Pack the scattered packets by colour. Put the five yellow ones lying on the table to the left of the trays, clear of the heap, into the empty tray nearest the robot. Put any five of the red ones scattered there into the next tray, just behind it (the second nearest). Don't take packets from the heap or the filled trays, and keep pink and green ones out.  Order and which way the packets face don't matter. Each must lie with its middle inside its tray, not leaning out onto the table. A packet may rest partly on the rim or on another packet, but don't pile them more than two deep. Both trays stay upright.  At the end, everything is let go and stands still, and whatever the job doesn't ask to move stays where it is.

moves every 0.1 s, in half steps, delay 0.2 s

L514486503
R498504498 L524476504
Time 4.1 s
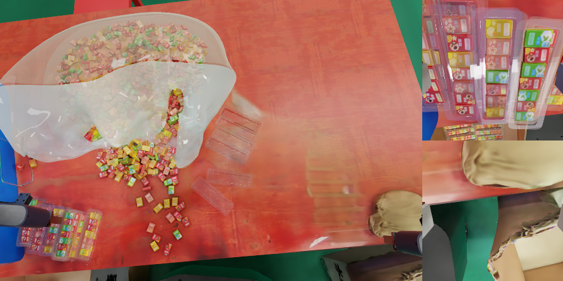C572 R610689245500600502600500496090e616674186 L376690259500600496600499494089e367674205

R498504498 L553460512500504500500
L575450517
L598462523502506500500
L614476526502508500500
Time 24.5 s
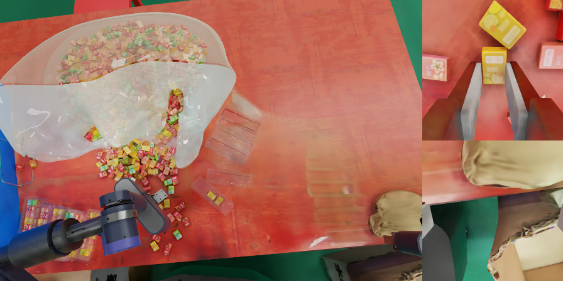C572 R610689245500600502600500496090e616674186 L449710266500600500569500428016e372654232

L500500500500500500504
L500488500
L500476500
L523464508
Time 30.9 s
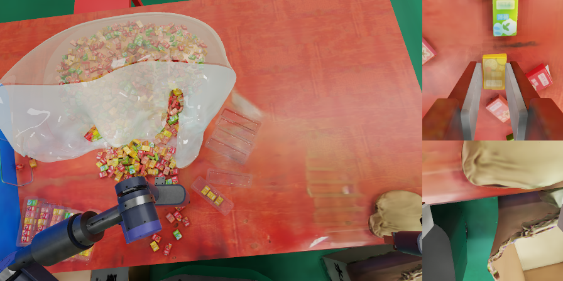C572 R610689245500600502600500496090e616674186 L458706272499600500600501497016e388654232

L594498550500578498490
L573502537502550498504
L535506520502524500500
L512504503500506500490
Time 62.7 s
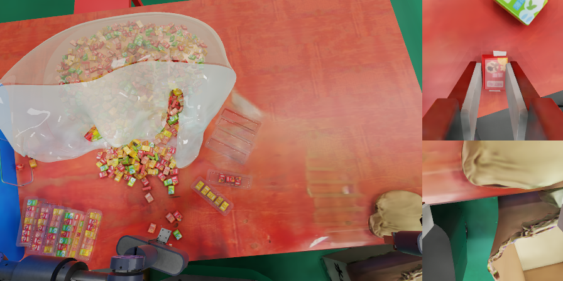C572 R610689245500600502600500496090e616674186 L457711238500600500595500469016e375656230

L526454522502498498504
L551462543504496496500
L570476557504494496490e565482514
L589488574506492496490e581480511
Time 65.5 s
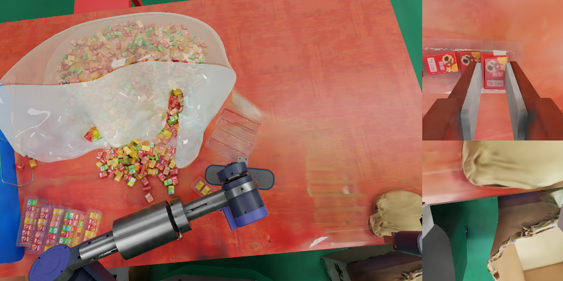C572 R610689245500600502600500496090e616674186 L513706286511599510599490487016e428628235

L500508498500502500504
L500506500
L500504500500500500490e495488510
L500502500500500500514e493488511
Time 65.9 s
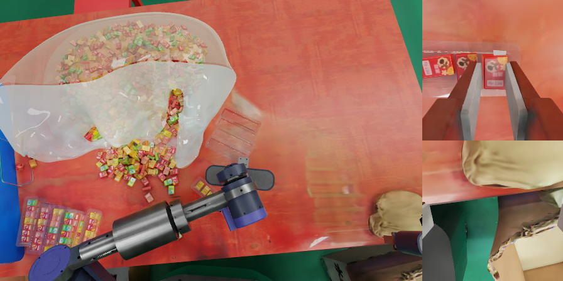C572 R610689245500600502600500496090e616674186 L514707286512599511598489486016e428628235

L498500504502500500505
hold
hold
hold
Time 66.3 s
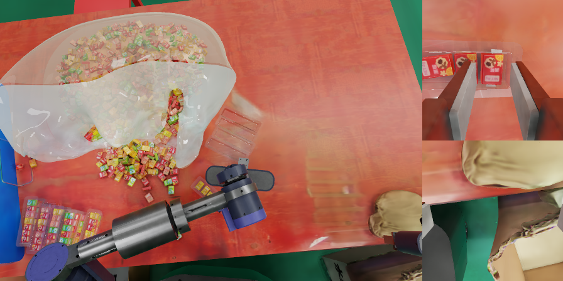C572 R610689245500600502600500496090e616674186 L514707286512599511598489486023e427627236

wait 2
L500492500
L500484500
L485476493498504502500
L469472486498508504500
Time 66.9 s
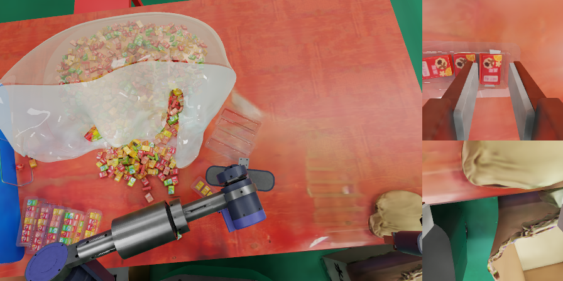C572 R610689245500600502600500496090e616674186 L514706286512599512598489486021e426627236

L442478476498518506508
L419486465499528508508e412518534
L399496455497538510512e398524531
L386502450497546512509
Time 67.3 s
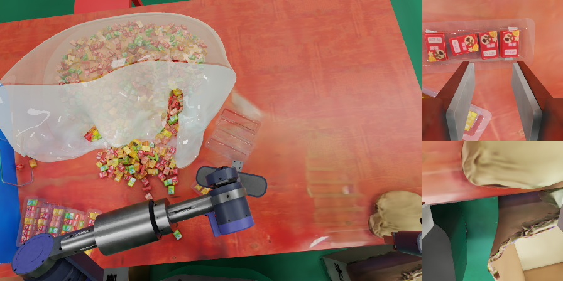C572 R610689245500600502600500496090e616674186 L506701281510599510597492476027e417628240

L384506448495546510500
L384508448495546510500
L395510453495540508500
L405512458495532508500
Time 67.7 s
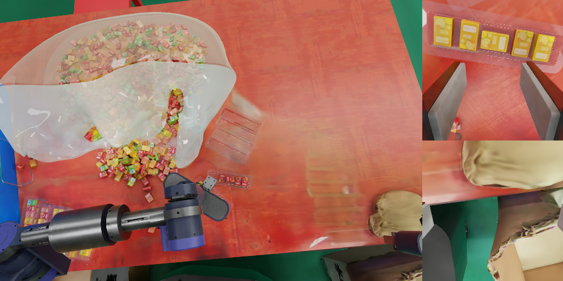C572 R610689245500600502600500496090e616674186 L483701270505600504583498445038e397633245

L434514470496520506500e449524489
L457514481498512504500e467524488
L479510489498506502500
L492506497
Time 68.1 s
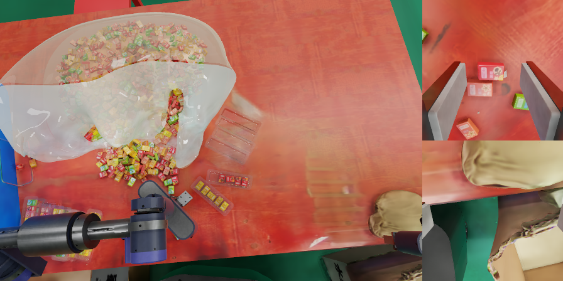C572 R610689245500600502600500496090e616674186 L466703263500600500570501429038e383637245

hold
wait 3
L500506500
L498514498
L498520498
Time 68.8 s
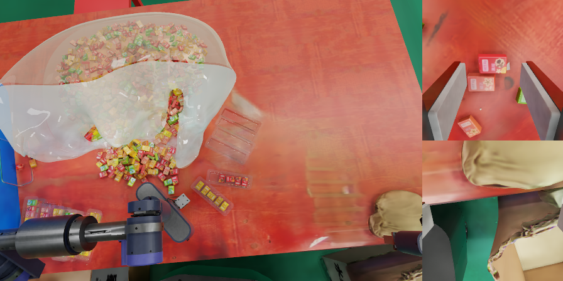C572 R610689245500600502600500496090e616674186 L465704262499600500569500427038e381639244

L498524498
L498522498
L500520500
L500512500
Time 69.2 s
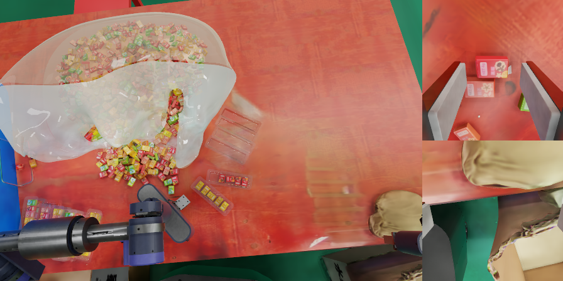C572 R610689245500600502600500496090e616674186 L464708261499600500569500427038e381640243

L500506500
L500502500500500500480
L500502500500500500480
L500500500500500500493
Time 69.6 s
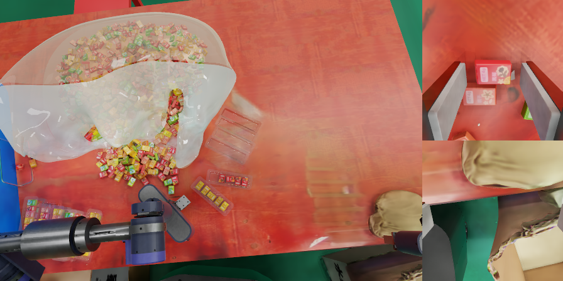C572 R610689245500600502600500496090e616674186 L464710261499600500569500428032e380641243

L500500500500500500493
L500500500500500500493
hold
L500488500
L500476500
L517466517500492500490
L534458536500482498490
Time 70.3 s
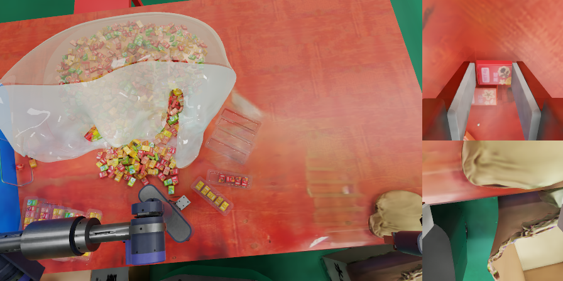C572 R610689245500600502600500496090e616674186 L464710261499600500569500427025e381640243

L564470562500460498504
L584488583500442500500
L594500588502438500500
L594508590502438500500e637462481
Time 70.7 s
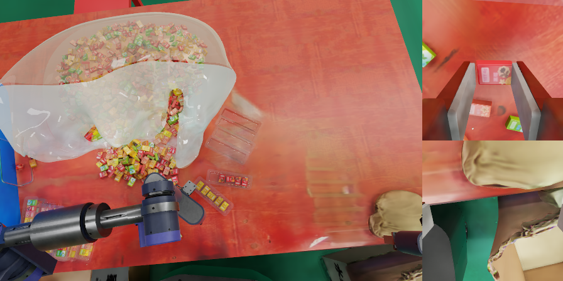C572 R610689245500600502600500496090e616674186 L473704271499600499583500445025e392635245

L573510567500456500500e617464476
L555508542500472500500
L529506520500488500500
L510504503
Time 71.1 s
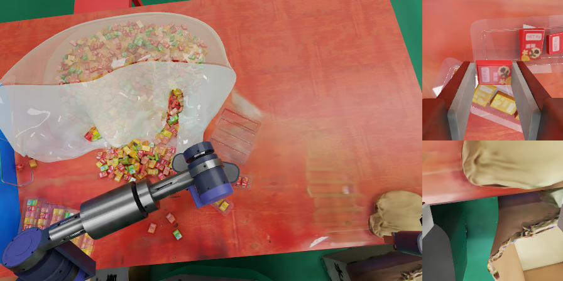C572 R610689245500600502600500496090e616674186 L489706288500600500598500480025e415628242

hold
hold
hold
hold
